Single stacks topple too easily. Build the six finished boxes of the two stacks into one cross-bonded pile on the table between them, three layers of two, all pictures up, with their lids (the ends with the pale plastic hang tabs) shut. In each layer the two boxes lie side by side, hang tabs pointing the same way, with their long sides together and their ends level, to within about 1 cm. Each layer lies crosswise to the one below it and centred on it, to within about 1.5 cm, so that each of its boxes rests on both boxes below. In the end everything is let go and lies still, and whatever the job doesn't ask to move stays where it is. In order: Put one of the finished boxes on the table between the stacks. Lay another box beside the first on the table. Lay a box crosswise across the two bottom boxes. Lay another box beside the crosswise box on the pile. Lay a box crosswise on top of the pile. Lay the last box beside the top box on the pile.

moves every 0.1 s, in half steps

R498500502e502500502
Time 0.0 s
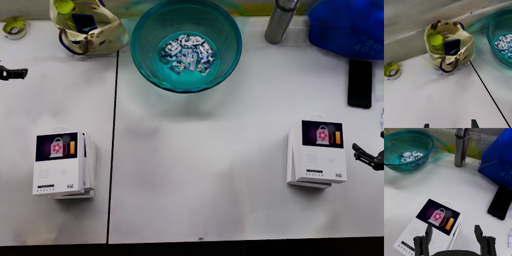C571 R609692308468558575592502539070e608697196 L392690353519582553594500466071e383651238

R487498511502494498500e505498509
R472494521504488496500e510496517
R461492530505482494500e515494528
R448490537507476493500e518492536
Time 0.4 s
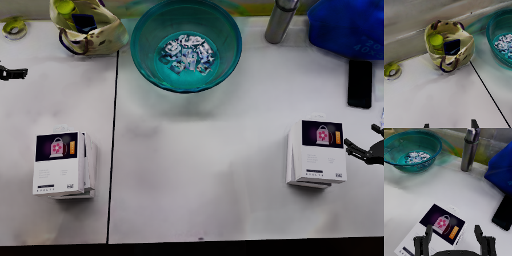C571 R602691312462557573588498548070e610696199 L392690353519582553594500466071e383651238

R437488542507472491500e522488543
R429486543509468491500e525484547
R423484544509466487500e527478551
R419488542510464485500e528474555
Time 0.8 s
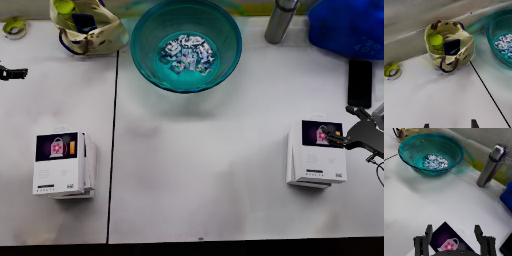C571 R590689320452557567577490564070e615693207 L392690353519582553594500466071e383651238

R418490538510462483500e530466555
R422494532508462481500e530460555
R427500526508462479500e531452554
R438504520508462477500e529446547
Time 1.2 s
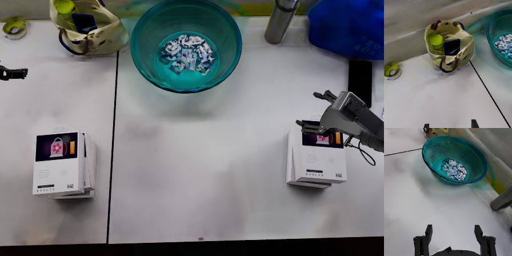C571 R573688326442559556554476581070e621685218 L392690353519582553594500466071e383651238

R452512513507466475500e528442543
R467516511505468474500e526436537
R483522506503470474500e525432529
R504526502503476474500e524430519
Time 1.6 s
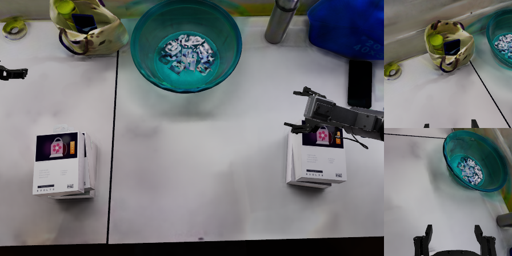C571 R565694328442569543525465590070e626671226 L392690353519582553594500466071e383651238

R522528498503480476500e521428508
R539530494501484476500e518428500
R557530492498488478500e517430494
R570528487498492480500e514434485
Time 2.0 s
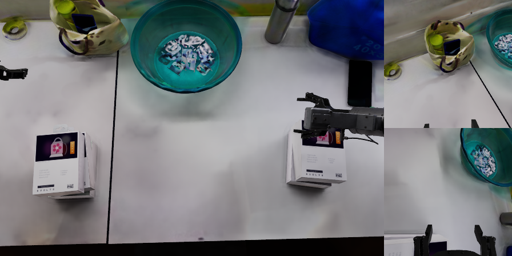C571 R573700326449578536508463592070e630657225 L392690353519582553594500466071e383651238

R582524485498496482500e510440477
R587522479498498484500e507444473
R591518475497502488500e506450466
R592514471497504490500e504456464
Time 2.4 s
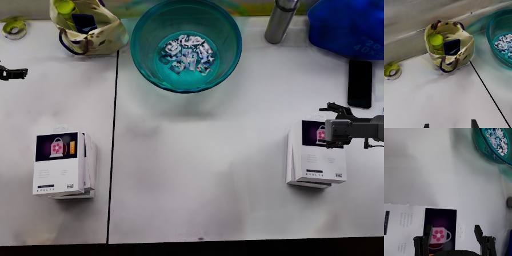C571 R590705321456583533502464593070e631647220 L392690353519582553594500466071e383651238

R590512467497506492500e502464462
R584512465497506494500e500470462
R576508466498506496500e498476464
R566506469500508498500e498482466
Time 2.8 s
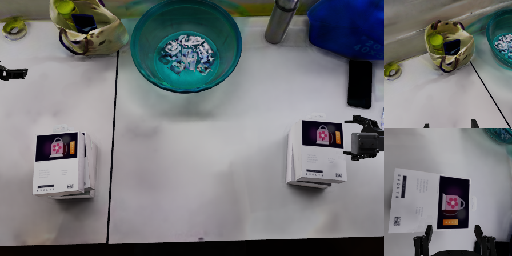C571 R605708314460586533504466594070e631641213 L392690353519582553594500466071e383651238

R555506472500508498500e497486470
R545504477e499490476
R532502483500504500500e498494482
R519500490e499496490
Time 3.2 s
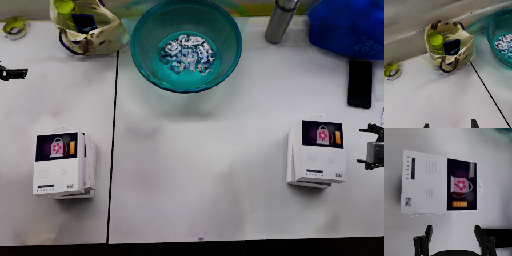C571 R613709309462586534507466594070e631639208 L392690353519582553594500466071e383651238

R506498497e499498494
hold
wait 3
L515504508500504500500e503502506
L560514524502514500500e512504523
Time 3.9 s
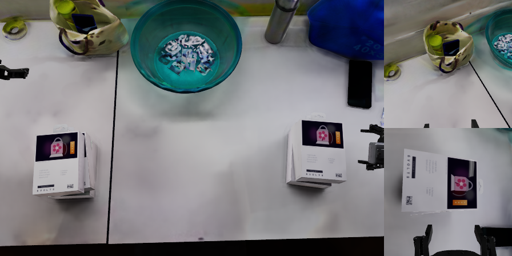C571 R613709309462586534507466594070e631639208 L394691354520582553593500464071e384651240

L626530547506530503500e523510547
L691542558508544503500e537514568
L751550557510554499500e553518586
L799552540512562497500e569518594
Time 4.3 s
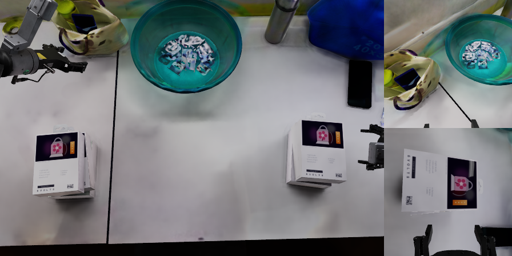C571 R613709309462586534507466594070e631639208 L427697365533579551581504442071e390653251

L837552508515568496500e586518598
L710532492508542497500e556510558
L717528465509544495500e565510555
L782528439513556489500e591512568
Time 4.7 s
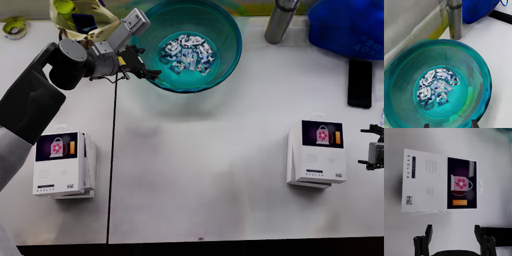C571 R614709309462586534507466594070e631639208 L477704366552573543556508418071e403656265

L726524435507544493500e573510552
L704518415507540493500e572506542
L744516381512550485500e594506546
L690514391505542490500e575506534
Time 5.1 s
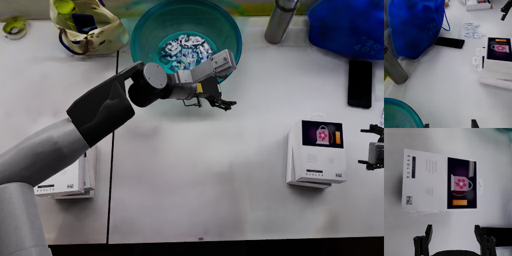C571 R614709309462586534507466594070e631639208 L534708344573564523521511403071e423658277

L652512391503534492500e568504525
L669506371505538486500e580504525
L684506334504544484500e590504522
L624506372503532490500e567502513
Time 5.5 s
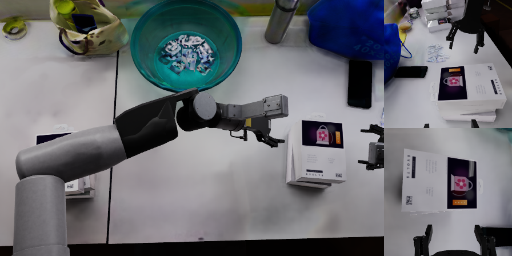C571 R614709309462586534507466594070e631639208 L566709319582557506498513401071e437659281

L569506423500518496500e540500506
L525502469500506498500e516498502
L505500492
hold
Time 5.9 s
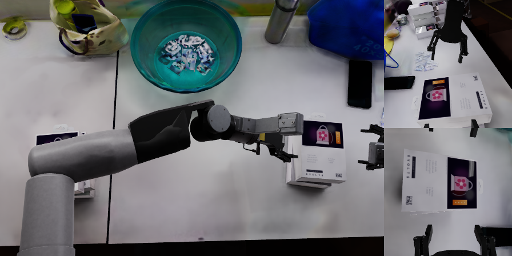C571 R614709309462586534507466594070e631639208 L572710312583556501493514401071e441659282

hold
hold
R502512500500500500460 L502512500
R502524500500500500460 L504522498
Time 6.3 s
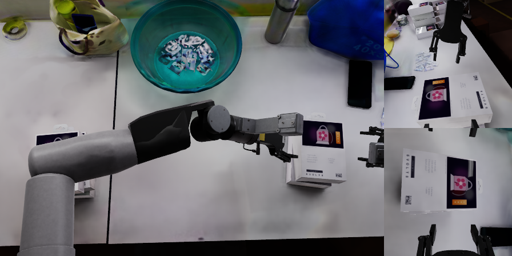C571 R614710309462586535508465593048e631639208 L572711312583555502493514401071e442660282

R500534498498500500460 L506532497
R498536498498498500462 L506534497
R498534500500498500473 L506534497
R498528498500500500491 L506528497
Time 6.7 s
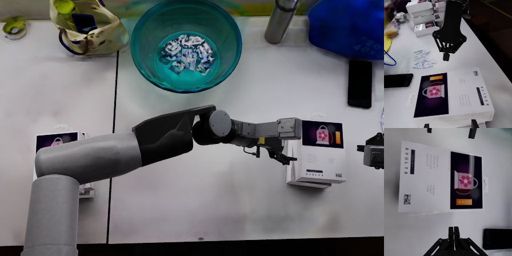C571 R614716309462585535508465593000e631640209 L573716311583555502493514401071e443662281

R498530498 L506528497
R496532498 L508528499
R494534497 L508532499
R494532497 L508532497
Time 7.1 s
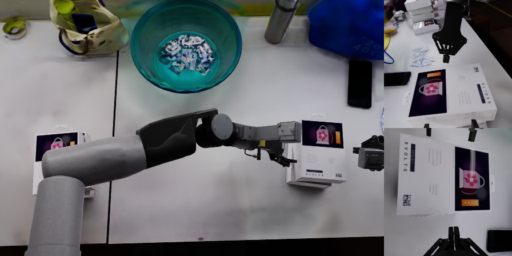C571 R614721310462585536508465593000e631640210 L575722311583555502493514401071e446665281

R492532497 L510532497
R490532497 L514530497
R492522497 L510520499
R492512497 L508512499
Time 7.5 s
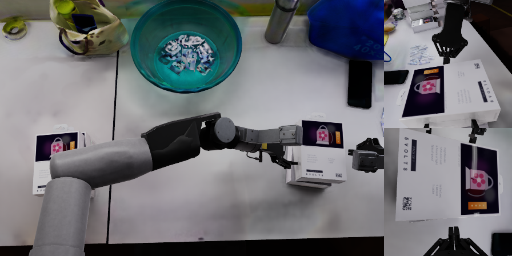C571 R613725309462586535508465593000e631641211 L577726311583555502493514401071e448667280

R494508499 L510508499e509518495
R492508497 L513506495e509518495
R492506497 L512500497
R484502498498498502500 L513494495
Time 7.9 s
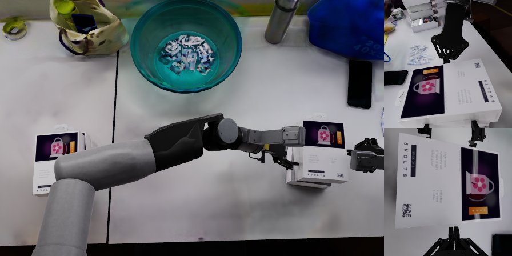C571 R612726309462585535508465593000e631641212 L578727311583556502493514401071e450669280

R476502499500496502500 L513492493500502498500
R480500502 L511494493
R482500502500496502500 L511492493
R474498501500496504500 L515490490498502496500
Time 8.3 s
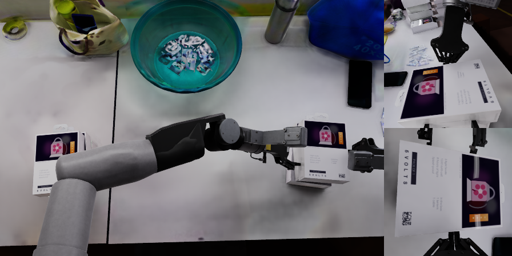C571 R610726309461585535507465593000e631641212 L579726310583556501492514401071e450669280

R474498501500496504500 L515490490
R474488501502496504500 L513480489
R474480501502494504500 L513472489
R474456501502494504500 L513446491
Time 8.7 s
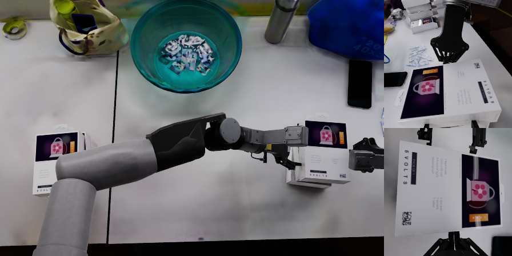C571 R610724309462586534507466594000e631641211 L579725310583556501492513401071e450669280

R476438503502496504500 L511428491e491486505
R476454503502496504500 L513442493503502494500e494492501
R476482503502496504500 L513468491501502494500
R474496501502494504500 L511486491
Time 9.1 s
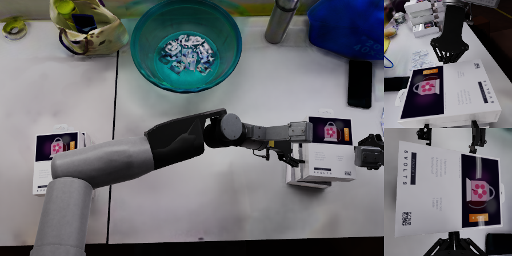C571 R610718309462586534507466594000e631640210 L579718310583555502493514401071e449667280

R474496501502494504500 L511486491
R474496501502494504500 L511486491
R474496501502496504500 L511486491
R474496501502496504500 L511486491
R474498501501494506500 L511486491
R474498501499494506500 L511486489
R476498501500496504500 L511486491
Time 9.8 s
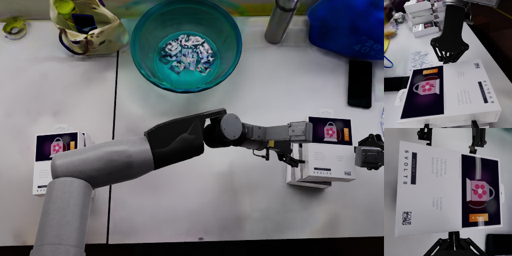C571 R610718309462586534507466594000e631640210 L579718310583555501492514401071e449667280

R476496501502496504500 L511486491
R474496501502494504500 L511486491
R476496501502494504500 L511486491
R476496501502496504500 L511486491
R463488504502494504500 L503478492
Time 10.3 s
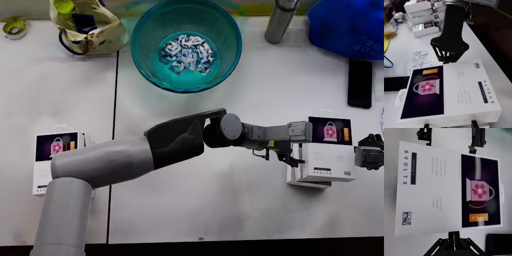C571 R610717309462586535507466594000e631640210 L579718310583555501492514401071e448667280

R451482507500492504500 L494470495500500496500
R438472512502492504500 L482460498500498498500
R432468513502490504500 L474454499
R434474511502488504500 L476460497500498496500
